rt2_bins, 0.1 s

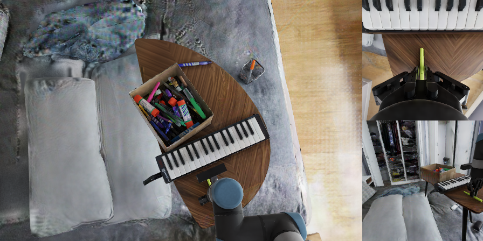R 343 75 27, 0 0 -100, 15 -99 0, 18. Camera 362 194 1106, 23 -7 -97, -26 -97 0

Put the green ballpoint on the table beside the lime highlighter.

0 128 128 137 128 128 129 203
